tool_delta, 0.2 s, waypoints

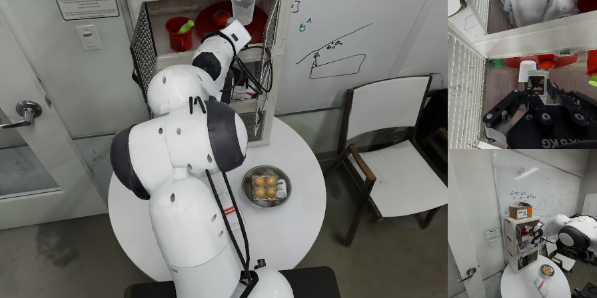R 19 737 932, 20 42 89, -98 2 21, 32. Camera 1389, 0 83 56, 100 0 0

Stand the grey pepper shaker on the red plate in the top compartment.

R487497551499498501468
